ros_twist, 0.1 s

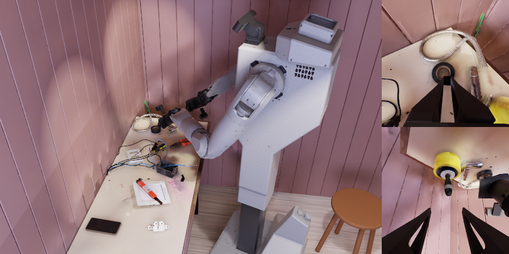R 519 -227 188, 63 -37 -68, 48 88 -3, 64. L 692 -131 57, 72 -19 -67, -24 -97 1, 16. Base. Camera -359 1457 1335, 38 -73 -56, -89 -46 0

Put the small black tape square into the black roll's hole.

right_twist: {linear: {x: 0.000, y: 0.000, z: 0.000}, angular: {x: 0.00, y: 0.00, z: 0.00}}
right_gripper: {position: 0.064}
left_twist: {linear: {x: 0.038, y: 0.018, z: -0.030}, angular: {x: 0.00, y: -0.02, z: 0.04}}
left_gripper: {position: 0.013}
cmd_vel: {linear: {x: 0.000, y: 0.000}, angular: {z: 0.00}}
